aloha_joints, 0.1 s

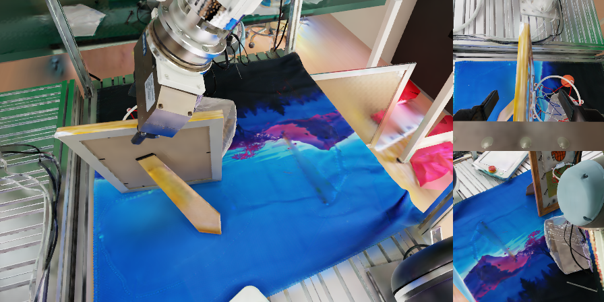R joints -9 -53 27 -54 -124 86, 636 -175 339, -26 -54 -80, -96 10 25, 85. Camera 1030 -135 660, -64 17 -75, 28 96 -2
[-0.159, -0.922, 0.467, -0.935, -2.165, 1.497, 0.74]

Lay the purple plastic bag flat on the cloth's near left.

[-0.122, -1.020, 0.546, -1.058, -2.182, 1.434, 0.75]
